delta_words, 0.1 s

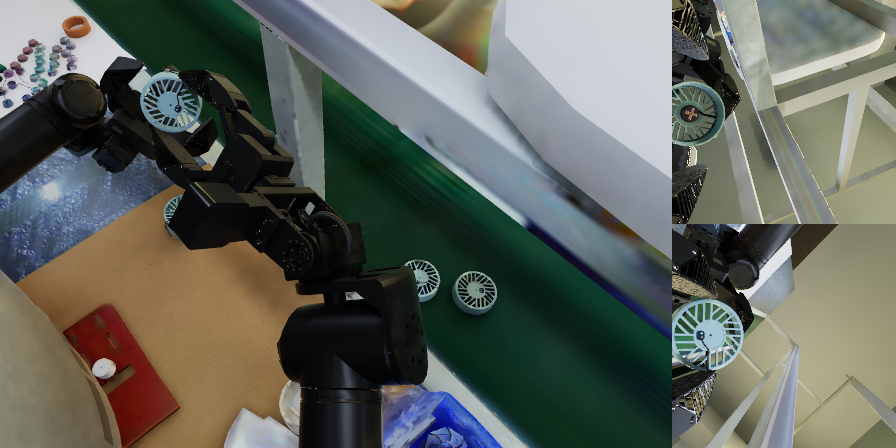R -186 401 397, -69 -3 72, 53 -69 48, 65. L -186 418 430, 61 -74 -29, -69 -68 25, 92. Camera 708, 0 86 51, 100 0 0

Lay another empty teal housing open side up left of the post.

R right 0 close 40 L right 1 up 1 near 3 tipaway 0 open 1
